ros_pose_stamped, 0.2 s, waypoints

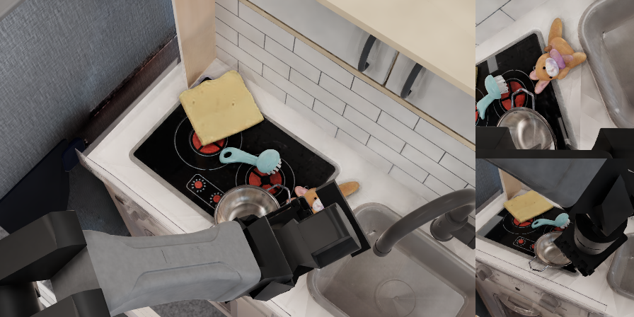R 317 -94 28, 51 18 -84, -31 -87 -38, 31. Camera 104 -218 854, 32 26 -91, 62 -78 0
pose: {position: {x: 0.3167, y: -0.0939, z: 0.0282}, orientation: {x: -0.938, y: 0.203, z: -0.239, w: 0.149}}
gripper: {position: 0.0307}

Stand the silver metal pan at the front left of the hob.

pose: {position: {x: 0.3182, y: -0.0938, z: 0.0241}, orientation: {x: -0.938, y: 0.207, z: -0.240, w: 0.139}}
gripper: {position: 0.0310}
